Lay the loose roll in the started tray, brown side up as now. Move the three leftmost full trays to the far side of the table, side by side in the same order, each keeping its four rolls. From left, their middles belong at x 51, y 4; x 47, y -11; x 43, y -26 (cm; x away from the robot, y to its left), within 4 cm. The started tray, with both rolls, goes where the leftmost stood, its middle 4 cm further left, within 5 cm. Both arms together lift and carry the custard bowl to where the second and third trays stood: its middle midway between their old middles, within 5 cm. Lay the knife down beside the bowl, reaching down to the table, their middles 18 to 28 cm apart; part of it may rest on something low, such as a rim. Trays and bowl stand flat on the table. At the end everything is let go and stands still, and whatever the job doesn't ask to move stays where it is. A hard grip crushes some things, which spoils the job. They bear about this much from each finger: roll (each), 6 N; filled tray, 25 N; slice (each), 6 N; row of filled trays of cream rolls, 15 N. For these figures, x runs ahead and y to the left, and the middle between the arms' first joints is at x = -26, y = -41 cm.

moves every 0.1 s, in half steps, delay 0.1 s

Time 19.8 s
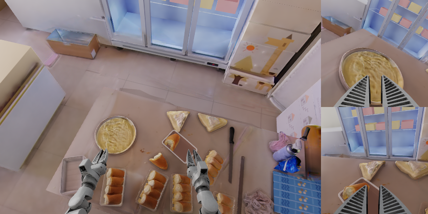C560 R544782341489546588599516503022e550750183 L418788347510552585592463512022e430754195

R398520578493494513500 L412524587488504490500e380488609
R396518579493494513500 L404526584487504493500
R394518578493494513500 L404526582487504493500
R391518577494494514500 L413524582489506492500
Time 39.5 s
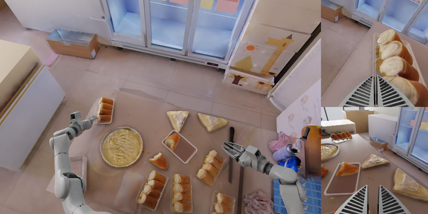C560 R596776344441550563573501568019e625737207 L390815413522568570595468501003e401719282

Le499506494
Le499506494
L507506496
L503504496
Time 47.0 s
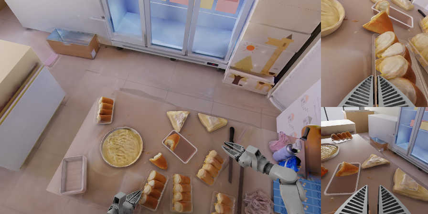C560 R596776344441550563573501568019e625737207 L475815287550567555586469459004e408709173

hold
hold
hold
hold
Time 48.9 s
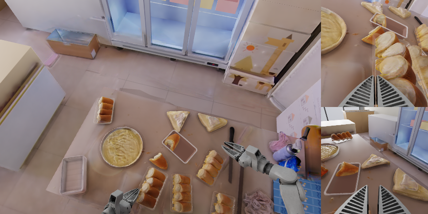C560 R596776344441550563573501568019e625737207 L473795288549568555586470459003e410698168

L511460495
L509486496
L505496497
L506496499
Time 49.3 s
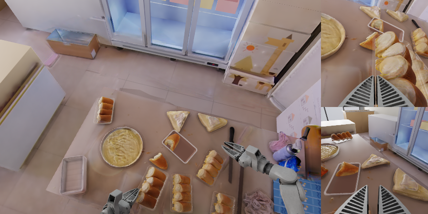C560 R596776344441550563573501568019e625737207 L474791287549568554586470460003e411694167

L504496500
L504496500
L504496500
L503496501
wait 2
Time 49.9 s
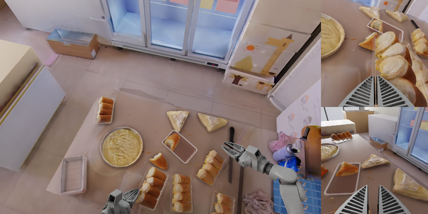C560 R596776344441550563573501568019e625737207 L474790287550568554586469459003e411696167

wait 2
L489500532500496500500
L478498563500494500500
L464498597501490502500
L459498615503490501500
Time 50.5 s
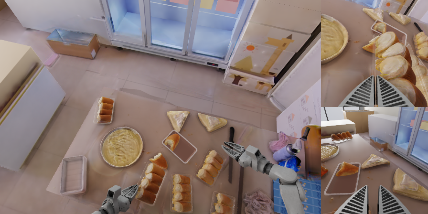C560 R596776344441550563573501568019e625737207 L471790296548568555588468464003e407705173

L456494625504490503500e452606596
L453492629504490503500
L455492628504490503500
L456494625504488503500
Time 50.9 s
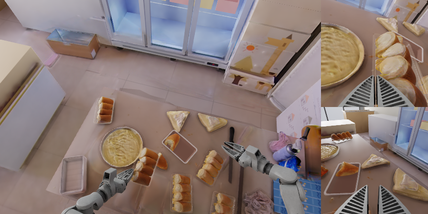C560 R596776344441550563573501568019e625737207 L463790319544568559590468471003e399723191

L454496626504488503500e457524611
L454496626504490503500e457506611
L450498628504488503500
L450498628504488503500
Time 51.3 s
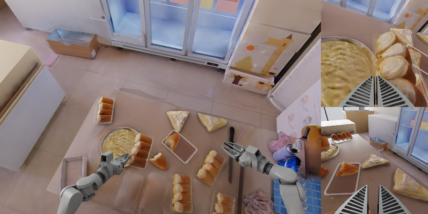C560 R596776344441550563573501568019e625737207 L455792342539568562592468478003e392728212

L451498630504486503500
L449496631504486503500
L449496631504486500500
L446496632504486500500
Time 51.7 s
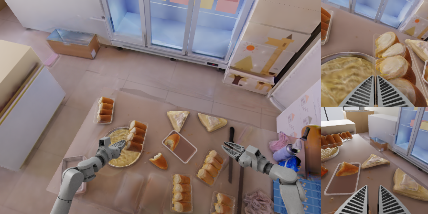C560 R596776344441550563573501568019e625737207 L447795364534569565594468485003e390729231

L445500631504486503500
L444498633506486504500
L447496634505486502500
L448496632504486500500
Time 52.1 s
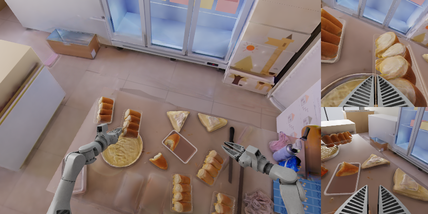C560 R596776344441550563573501568019e625737207 L439799387528569567595469493003e392730250

L450498628504486500500
L454504622505488502500
L466516593504490500500
L474524569504492500500
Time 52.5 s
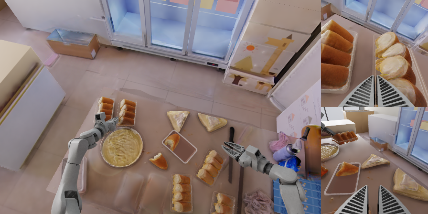C560 R596776344441550563573501568019e625737207 L431803407523568569595469499003e397730265

L487544536
L492554515
L494546505
L495536503
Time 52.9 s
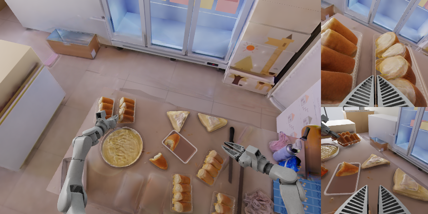C560 R596776344441550563573501568019e625737207 L430813411522568570595469501003e400732270

L495518503
L495508503
L495502503
L494502501
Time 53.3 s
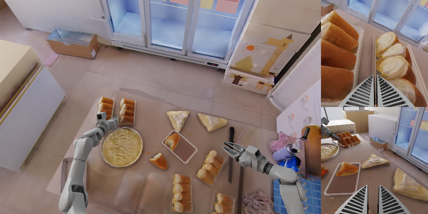C560 R596776344441550563573501568019e625737207 L430815412522568570595469501003e401733270

L494500501
L495500503
L495500503
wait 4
L499500498500500500514
L500500500500500500511
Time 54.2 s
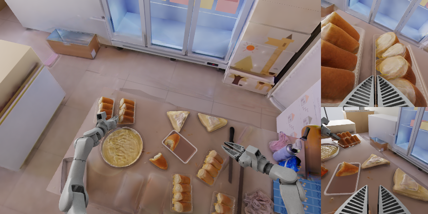C560 R596776344441550563573501568019e625737207 L429815412521568571595469501007e401733270

L500500500500500500507
hold
hold
hold
R470508493496500497540 L493480499
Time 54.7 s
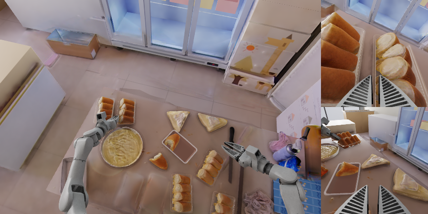C560 R596776344441550563573501568019e625737207 L429815412521568571595469501012e401732270

R437516487493502495540 L487460500
R402524478490502494540 L481442498
R379530473487502493537 L479434497
R371532471487502491527 L481442498
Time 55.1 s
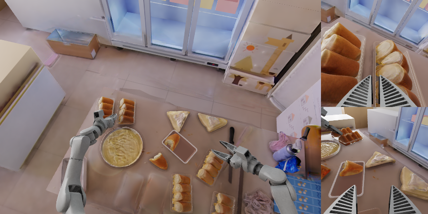C560 R579780341445556561575501566080e624738206 L426805412521567571595469501013e399730269

R371530471488502490511 L485456496
R373526474488500490500 L494478496
R374522476488500490500 L497492499
R379518482492502488500
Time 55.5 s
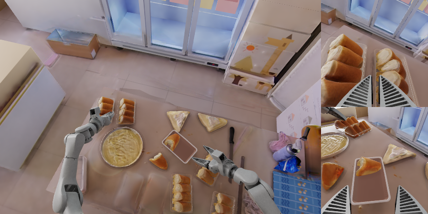C560 R553788334450566556576504564090e620744212 L424799412521567571595469501013e397727269

R379514487494502487500
R379510491494502487500 L502502495
R380502498495502489500e408576629 L502502495
R377500499496502491500e424546625
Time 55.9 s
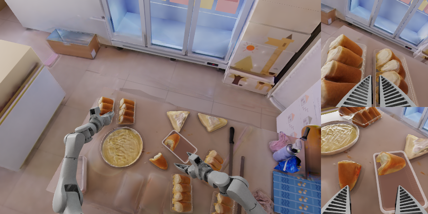C560 R530794329456574551578503563090e611755230 L424799412521567571595469501013e397727269

R375516496492504488500e489492642
R385518493492502488500e562418672
R424516505495508485500e598358695
R483514520496512484500e581376643
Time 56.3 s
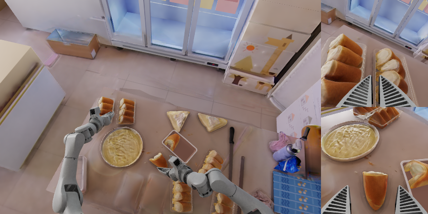C560 R505796323453576546574506567090e610753250 L424799412521567571595469501013e397727269

R523514529499516485500e557406592
R543504541503518487500e534442546
R530482546506512495500e509486509
R505490515e493514490
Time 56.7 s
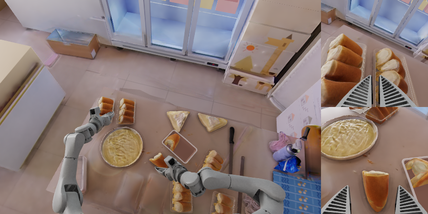C560 R508798327460578548579502562090e619740265 L424799412521567571595469501013e397727269

Re490520485
Re490520485
Re490520485
Re490520485
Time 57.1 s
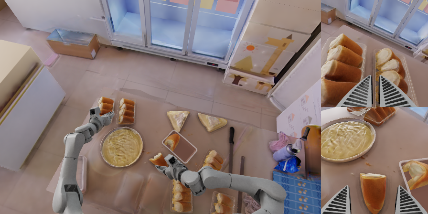C560 R508797327460578548579502562090e618740265 L424799412521567571595469501013e397727269

R496530504500500500500
R489558510
R488552504
R491544504498502501492
R491542509500502500492
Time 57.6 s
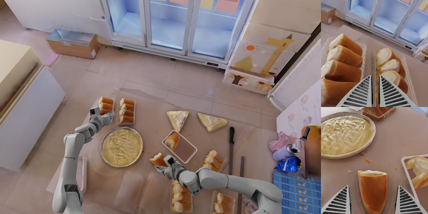C560 R507807329461578548579502561087e617743263 L424799412521567571595469501013e397727269

R490540507500500500495
R489532505
R493522504
R492516506
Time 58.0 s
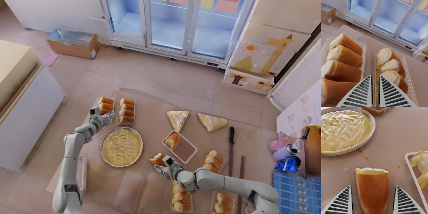C560 R505814330461579548579502561082e615745262 L424799412521567571595469501013e397727269

R491512509
R491512509
R492510506
R494510505
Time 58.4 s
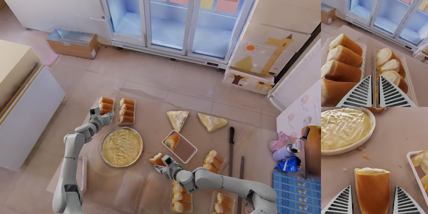C560 R504816332461579548579502561082e613746262 L424799412521567571595469501013e397727269

R494508505
R493508508
R494506505
R496504504
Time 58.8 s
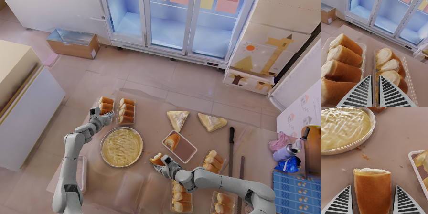C560 R503818332461579548579502561082e612747262 L424799412521567571595469501013e397727269

R496500502e495508494
R496500502500500500491
R497500499500500500491
R501500502500500500495
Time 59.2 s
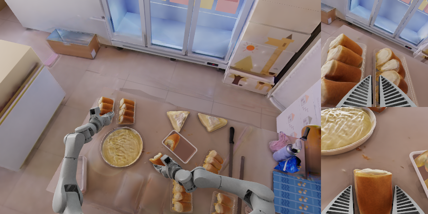C560 R503818333461579548579502561074e612748262 L424799412521567571595469501013e397727269

hold
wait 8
R500474500
R500450500
R498440501
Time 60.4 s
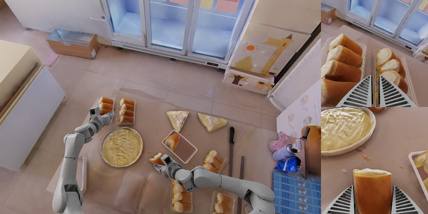C560 R503814332461579547579502561074e612747263 L424799412521567571595469501013e397727269

R499444503
R499466503
R499486503
hold
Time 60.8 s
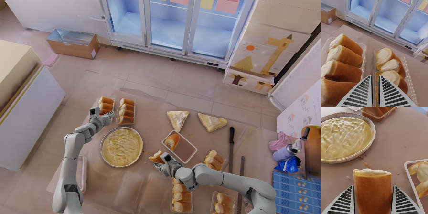C560 R503807333461579548579502561074e612746266 L424799412521567571595469501013e397727269

hold
hold
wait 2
R526490512500492500500
R552480523500482500500
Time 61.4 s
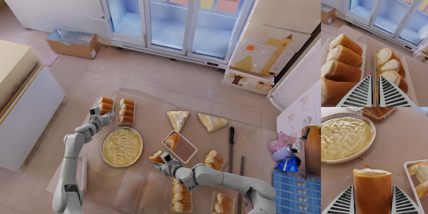C560 R504806332459579546577503563074e615742265 L424799412521567571595469501013e397727269

R588472545502476499500
R607472553504472498500
R624482559503470496500
R625494558502470495500
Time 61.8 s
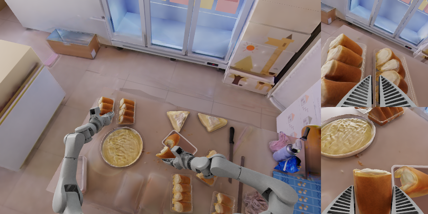C560 R519801340449578537562504578074e627729262 L424799412521567571595469501013e397727269

R623506557501470497500
R616512556502472499500
R585528540501480497500
R552536528502488499500e495520494
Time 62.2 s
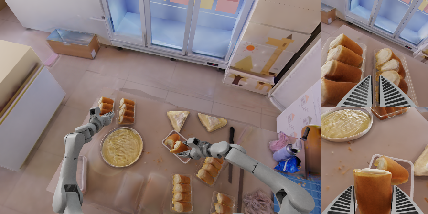C560 R540804349445579527547502588074e632722258 L424799412521567571595469501013e397727269

R517546512e487534493
R501564493
R495552489
R496536496
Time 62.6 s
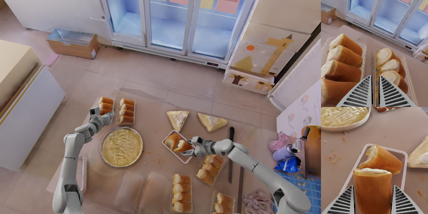C560 R542812351444578526545502590074e631726257 L424799412521567571595469501013e397727269

R500520500
R499510498
R499506498
R499504498
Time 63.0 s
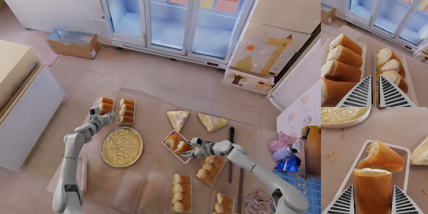C560 R542814351444578526545502589074e630727257 L424799412521567571595469501013e397727269

R499504498
R499504498
R499504498
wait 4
R500500500500500500507
R500500500500500500507
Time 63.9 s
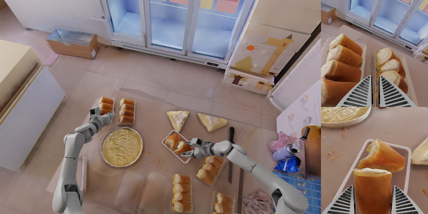C560 R542815351444578526544502590075e630727257 L424799412521567571595469501013e397727269

R500500500500500500505
hold
hold
hold
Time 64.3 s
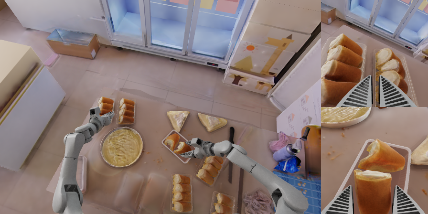C560 R542815351444578526544502590079e631726256 L424799412521567571595469501013e396728267

R514476493 L519496475
R529450486 L537492448
R532420488 L562496413498504501500
R529408492 L574500393
R542414495504506503500 L583502384
